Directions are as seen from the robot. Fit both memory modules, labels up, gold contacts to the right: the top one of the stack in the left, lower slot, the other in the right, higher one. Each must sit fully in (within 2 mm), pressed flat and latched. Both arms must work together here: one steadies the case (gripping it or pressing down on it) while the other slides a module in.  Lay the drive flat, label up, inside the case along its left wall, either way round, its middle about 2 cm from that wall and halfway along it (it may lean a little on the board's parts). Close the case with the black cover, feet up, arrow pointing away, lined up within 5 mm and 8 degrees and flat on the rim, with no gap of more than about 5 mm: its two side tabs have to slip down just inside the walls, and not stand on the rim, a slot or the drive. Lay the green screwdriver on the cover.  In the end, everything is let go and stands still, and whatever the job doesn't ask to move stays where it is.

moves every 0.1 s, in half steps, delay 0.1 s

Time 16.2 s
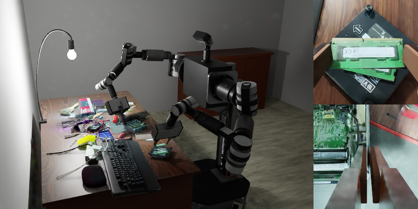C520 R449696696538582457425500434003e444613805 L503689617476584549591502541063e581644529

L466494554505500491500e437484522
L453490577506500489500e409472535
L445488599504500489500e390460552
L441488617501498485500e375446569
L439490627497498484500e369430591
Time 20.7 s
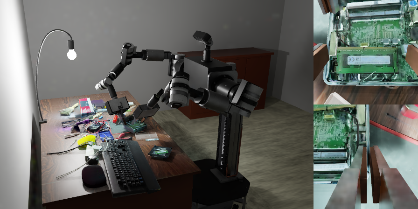C520 R449696696538582457425500434003e444613805 L468691692453578541574510566069e526595589

L503504499503500503500
L503504499
L503504497503500503500
L501502496
L501504496504500501500
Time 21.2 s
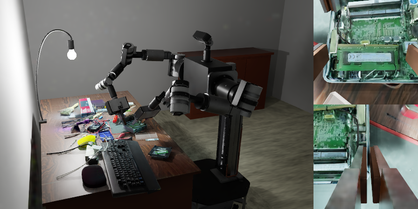C520 R449696696538582457425500434003e444613805 L468692691450575543574511566069e526602584

L501502498503500503500e501532479
L503502499
hold
hold
hold
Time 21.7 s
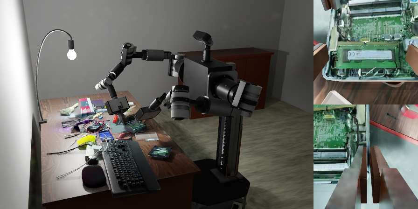C520 R449696696538582457425500434003e444613805 L469693691449574544574511566069e526606581

hold
L500502500
L500504500
L500506500
L500506500e499518491
L500506500502500501500e500520489
L500504500
L500504500
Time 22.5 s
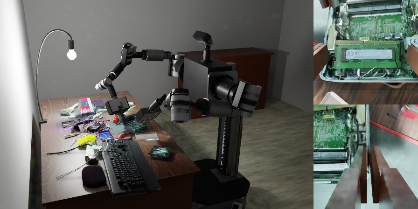C520 R449696696538582457425500434003e444613805 L469694691449574545574511566069e526609580

L500506500
L500506500
L500504500
L500504500e501518492
L500506500e502520490
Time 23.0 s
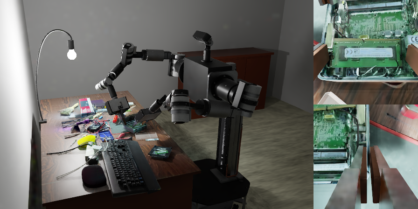C520 R449696696538582457425500434003e444613805 L469695691449574545574511566069e525611580

L500506500
hold
L500504500
L500504500
L500504500
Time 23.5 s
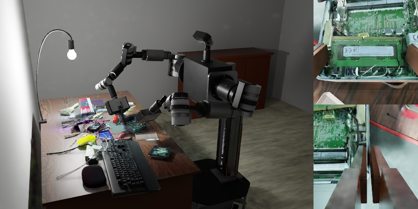C520 R449696696538582457425500434003e444613805 L469696691449574545574511566069e525613579

L500506500e501516492
L500500500
L500500500
hold
hold
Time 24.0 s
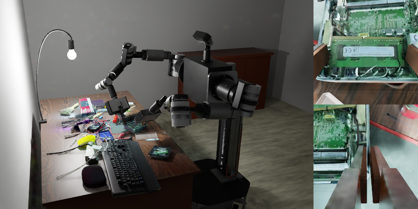C520 R449696696538582457425500434003e444613805 L468696691449574545574511566069e525614579

hold
L499500502497500497500
L497500501494500494500
L497500501
hold
L500502500
L500504500
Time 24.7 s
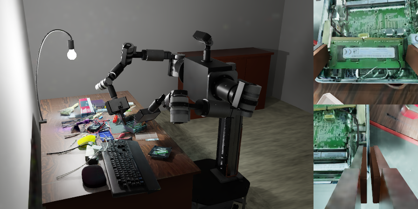C520 R449696696538582457425500434003e444613805 L468696691451576543574510566069e525611581

hold
L500500500
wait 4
L500502500503500499500
L500502500503500499495
L500502500501500498495
L500502500501500498493
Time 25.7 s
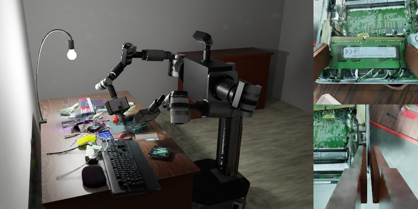C520 R449696696538582457425500434003e444613805 L468697691452576544574509566066e525611581

L500500500500500500493
L500500500498500499493
L501502498499500497493
L501500498500500500495e501508496
L500500500500498500495e499510496
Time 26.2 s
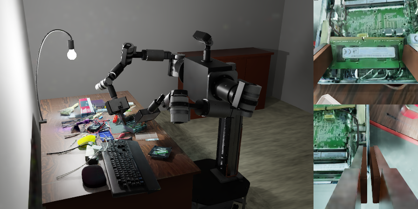C520 R449696696538582457425500434003e444613805 L468697691452576544575510566062e525611581

L499502502501500498507
hold
hold
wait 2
L501498498
L501496498
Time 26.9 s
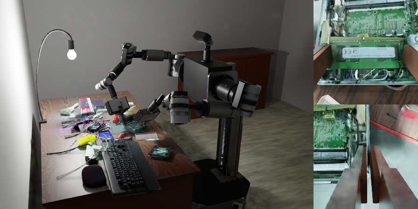C520 R449696696538582457425500434003e444613805 L468697691452576544575509566063e525612581

L500496500
L500496500
L500492500
L499490502e501502496
L499488502503500499500e502504494
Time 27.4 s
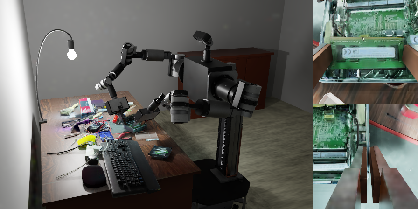C520 R449696696538582457425500434003e444613805 L468695691452576544575509566063e525611581

L499490502
L498494499
hold
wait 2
L499498504498502495500
L498498506496500494500
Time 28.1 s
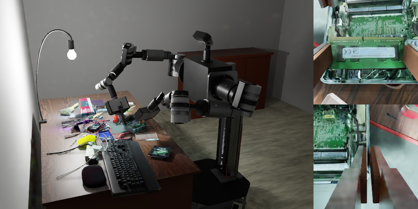C520 R449696696538582457425500434003e444613805 L468694691455577545575507565063e525609581

L497496503497498497500
L497498503498500495500
L497498503
L497498503497500497500e496496511
L497500503
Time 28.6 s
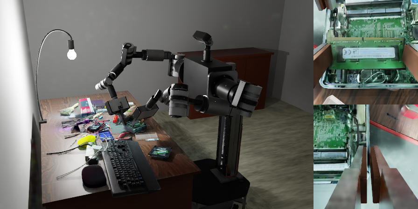C520 R449696696538582457425500434003e444613805 L467693692457580542575506565063e525604585

L498498506497500497500
L499498504
L497498503497500497500
hold
L497498503497500497500
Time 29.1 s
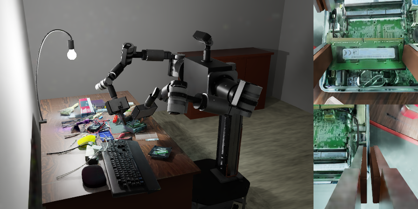C520 R449696696538582457425500434003e444613805 L466693693459582540576505565063e524602589

L497498503498498495500
L499496504497498497500e497500509
L499498504497500497500
L499500504
hold
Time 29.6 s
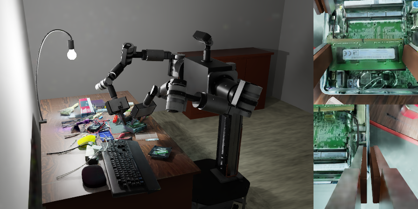C520 R449696696538582457425500434003e444613805 L466693694462584538575504566063e523601591

hold
hold
L499498504501500503500
L497496508505500504500
L497498508
L498498506503500503500
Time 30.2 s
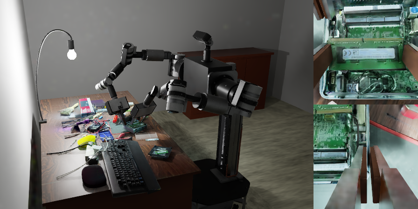C520 R449696696538582457425500434003e444613805 L465692695460583539575505566063e523602590

L498496506505502504500
L499498504
L499498504501500503500
L498498506503500503500
L499500504
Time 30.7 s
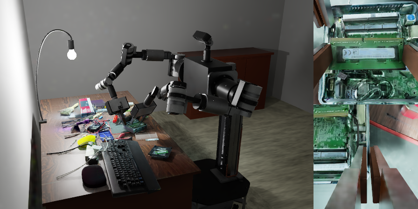C520 R449696696538582457425500434003e444613805 L465691696458580543576505565063e523604589

L499500504501500503500
L499498504503500503500e499520491
L499498504e500520489
hold
L499498504501500503500
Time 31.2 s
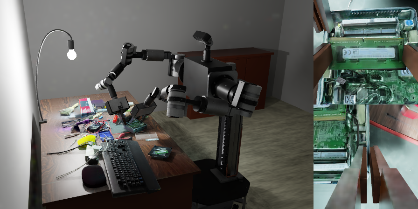C520 R449696696538582457425500434003e444613805 L464691697457579544576505565063e523607588

L499498504503500503500
L499500504
L499498504504500501500
L499498504
hold
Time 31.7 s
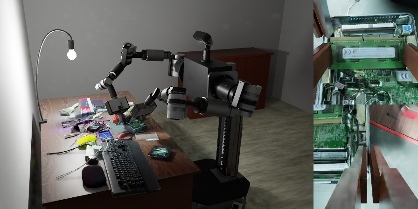C520 R449696696538582457425500434003e444613805 L464690698455577546576505565063e523609587

hold
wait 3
R500500500500502500514
R500500500500502500509
hold
hold
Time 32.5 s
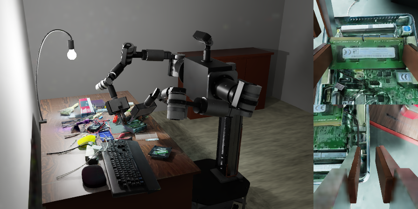C520 R449696696538582457425500434013e444612805 L464690698455577546576505565063e523609587

R498488499
R498478499
R500474500
R502472501
R510478508
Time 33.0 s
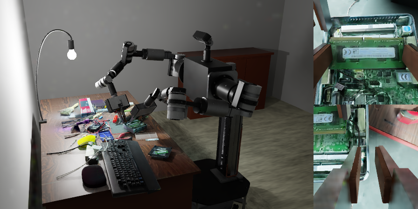C520 R449692696538582457425500434013e444610806 L464690698455577546576505565063e523609587

R516486514
R514490516
R514494514500500500488
R515498512500500500488
R516498510
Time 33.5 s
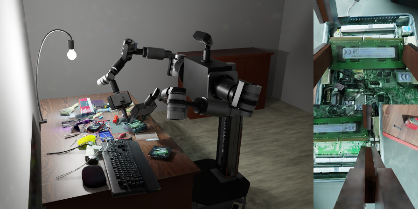C520 R453689699538582457425500434000e444606810 L464690698455577546576505565063e523609587

R514498509
R512500509
R510500508
R511500506
R510500502
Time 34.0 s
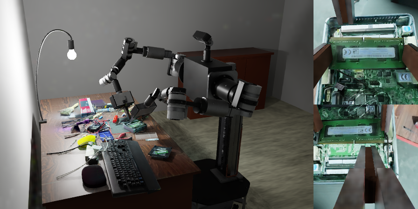C520 R456689701538582457425500434000e444604813 L464690698455577546576505565063e523609587

R510500502
R509502503
R508502503
R506500502
R506500502
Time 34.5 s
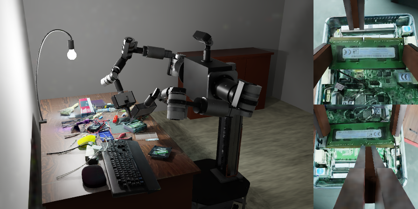C520 R458689702538582457425500434000e444604814 L464690698455577546576505565063e523609587

R506500500
R506500500
R504502499
R504502499
R504502499
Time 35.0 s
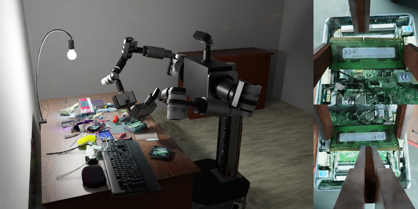C520 R460689702538582457425500434000e444603814 L464690698455577546576505565063e523609587

R504502499
R504502499
R505502498
R505502498
R504502499
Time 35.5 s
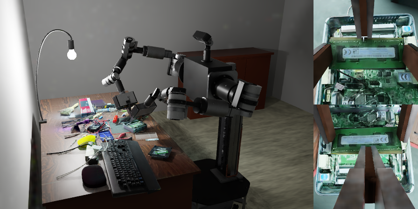C520 R461689702538582457425500434000e444603813 L464690698455577546576505565063e523609587

R504502499
R504502499
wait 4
R500502500
R500504500
R500504500
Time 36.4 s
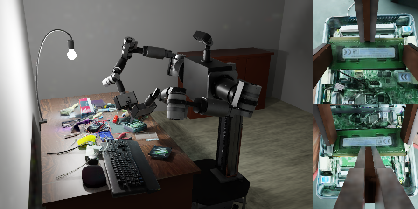C520 R462690702538582457425500434000e444604813 L464690698455577546576505565063e523609587

R500504500
R500506500
R500506500
R500504500
R500504500
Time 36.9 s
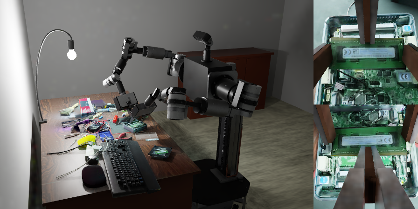C520 R462691701538582457425500434000e444604813 L464690698455577546576505565063e523609587

R500506500
R500504500
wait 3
R500502500
R500504500
R500504500
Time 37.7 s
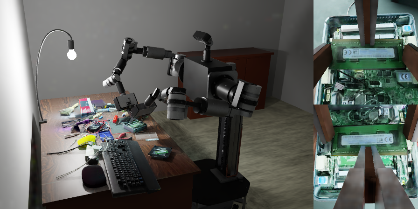C520 R462692701538582457425500434000e444605813 L464690698455577546576505565063e523609587

R500504500
R500506500
R500504500
hold
hold
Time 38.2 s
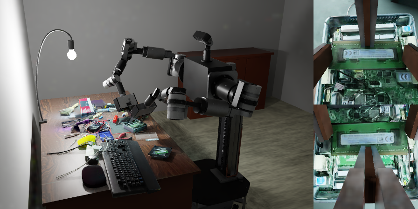C520 R462693701538582457425500434000e444605813 L464690698455577546576505565063e523609587

R499498502
R497496501
R497496501
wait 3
R502496501 L500500500503500503500
R504492501 L500500500506500506500
R502494501
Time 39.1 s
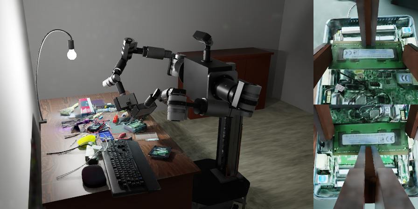C520 R462692702538582457425500434000e444605813 L464690698454575547575505565063e523611585

R504498501 L500500500503500503500
R505498504 L500498500505500504500
R502500505 L502500501505500504500
R503500503
R503500503 L500500500503500503500
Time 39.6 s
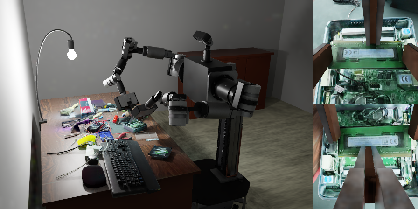C520 R463691703538582457425500434000e444604814 L464690698452572549575505565063e524616582

R503500503 Le504530484
R503500503 L501500498503500503500e503530486
R503500503 L502498501505500504500
R503500503
R503500503 L498500499503500503500
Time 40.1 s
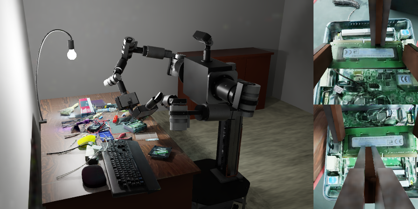C520 R464691703538582457425500434000e444603815 L464690698451570551575505566063e524620580

R503500503 L498500499505500504500e505532485
R502500505
R502500505 L501500498503500503500
R503500503 L501498498504500506500
hold
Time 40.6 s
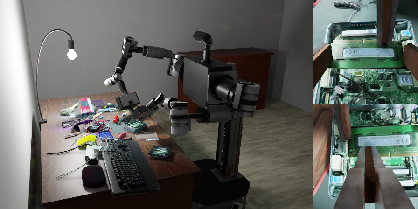C520 R465691704538582457425500434000e444603816 L464690698449567553575506566063e525624578

hold
hold
hold
hold
hold
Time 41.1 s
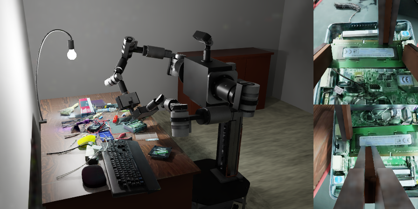C520 R465691704538582457425500434000e444603816 L464690698448567553575506566063e525626577

hold
hold
hold
R497500497
R495500496
R496500494
